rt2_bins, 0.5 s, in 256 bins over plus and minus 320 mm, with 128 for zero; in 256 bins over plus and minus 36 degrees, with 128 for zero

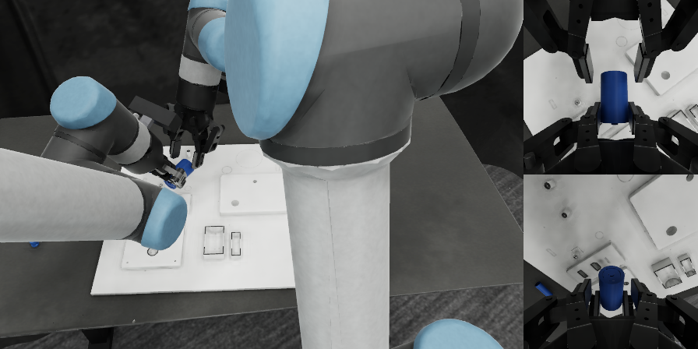R 490 61 126, -32 28 -91, -66 -75 0, 46. L 452 94 108, 31 -29 -91, -66 -75 1, 31. Camera -130 2 726, 67 -10 -74, -15 -99 0

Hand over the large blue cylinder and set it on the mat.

0 128 128 129 128 128 128 118 128 128 128 128 128 128 255
